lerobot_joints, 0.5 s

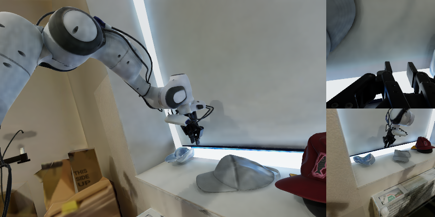R joints -15 36 9 -94 9 143 4, 747 -55 147, 25 16 -95, 30 92 23, 28. Camera 36 -453 323, 80 60 3, 59 -76 -27
{"j1.pos": -14.6, "j2.pos": 36.5, "j3.pos": 9.2, "j4.pos": -94.5, "j5.pos": 9.4, "j6.pos": 142.8, "j7.pos": 3.8, "grip.pos": 32}

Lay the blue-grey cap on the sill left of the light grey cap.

{"j1.pos": -9.2, "j2.pos": 44.1, "j3.pos": 8.9, "j4.pos": -85.4, "j5.pos": 10.8, "j6.pos": 147.8, "j7.pos": 12.6, "grip.pos": 37}
